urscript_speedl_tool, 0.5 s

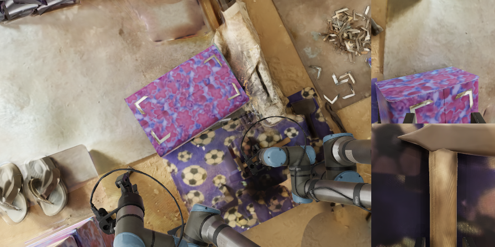R 337 1468 -55, -1 100 -4, -51 3 86, 35. L -195 1017 -119, -19 87 45, -42 -48 77, 50. Camera 1498, -1 100 7, 100 1 0

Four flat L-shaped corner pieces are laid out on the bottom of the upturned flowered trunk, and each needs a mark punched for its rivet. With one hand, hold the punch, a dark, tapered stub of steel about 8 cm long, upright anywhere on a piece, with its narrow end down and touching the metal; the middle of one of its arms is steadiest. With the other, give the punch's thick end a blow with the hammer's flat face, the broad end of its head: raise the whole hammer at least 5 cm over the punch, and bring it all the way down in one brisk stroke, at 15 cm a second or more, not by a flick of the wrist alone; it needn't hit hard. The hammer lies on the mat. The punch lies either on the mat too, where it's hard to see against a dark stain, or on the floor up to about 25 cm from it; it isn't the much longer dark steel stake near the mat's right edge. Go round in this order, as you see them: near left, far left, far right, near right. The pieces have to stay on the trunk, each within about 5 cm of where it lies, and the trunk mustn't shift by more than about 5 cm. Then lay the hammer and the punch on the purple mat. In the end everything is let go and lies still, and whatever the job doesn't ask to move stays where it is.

speedl(in_tool([-0.001, -0.001, 0.010, 0.00, 0.00, 0.00]), a=5) # right
rq_move(255) # right
speedl(in_tool([0.000, 0.000, 0.000, 0.00, 0.00, 0.00]), a=5) # left
rq_move(108) # left
